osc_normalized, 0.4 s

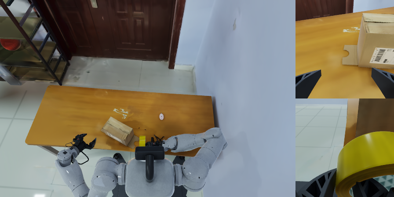R 242 53 49, 0 88 -47, 100 0 0, 18. L 304 438 133, 75 -33 -57, -40 -92 1, 89. Camera -130 -1 1424, 51 1 -86, 1 -100 -1

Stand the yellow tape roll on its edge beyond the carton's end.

[-0.001, -0.001, -0.006, 0.000, 0.000, 0.000, -0.02, 0.000, 0.000, 0.000, 0.000, 0.000, 0.000, -0.99]
